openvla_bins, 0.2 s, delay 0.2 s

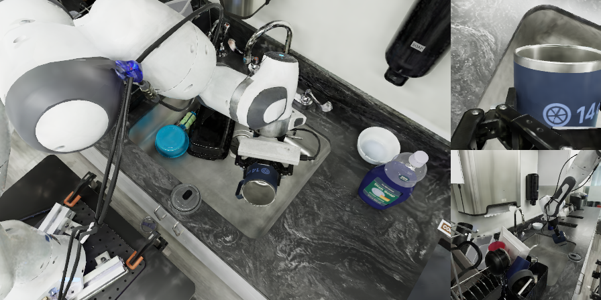R 97 82 894, -5 80 60, -97 -18 15, 86. Camera 899, 0 -45 -89

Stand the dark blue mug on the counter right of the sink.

139 137 119 106 122 112 133
